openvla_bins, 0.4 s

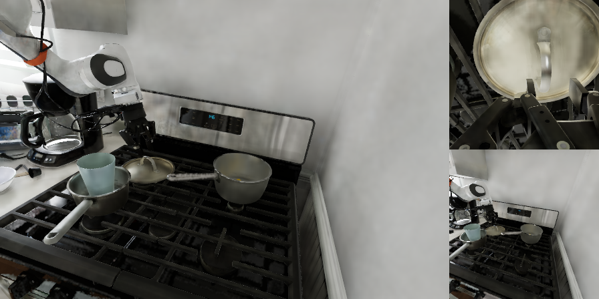R -282 2 783, 20 94 29, 46 -35 82, 42. Camera 486, 11 -89 -43

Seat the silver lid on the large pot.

132 141 133 128 128 128 123
